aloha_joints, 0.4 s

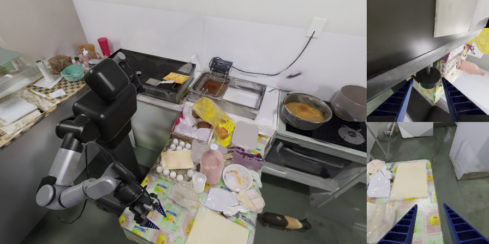R joints -19 -66 -6 -124 -45 76 -51, 486 -376 251, 79 -7 -61, -9 -100 0, 51. L joints 85 13 56 -95 136 89 99, -112 435 200, 71 -11 -69, 70 1 72, 59. Camera 661 -565 1108, -26 64 -72, 93 38 0
[1.484, 0.230, 0.986, -1.652, 2.380, 1.558, 1.728, 0.57, -0.334, -1.147, -0.104, -2.158, -0.788, 1.330, -0.892, 0.50]

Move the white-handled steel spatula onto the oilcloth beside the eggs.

[1.721, 0.386, 1.029, -1.760, 2.391, 1.498, 1.501, 0.58, -0.334, -1.147, -0.104, -2.158, -0.788, 1.330, -0.892, 0.49]
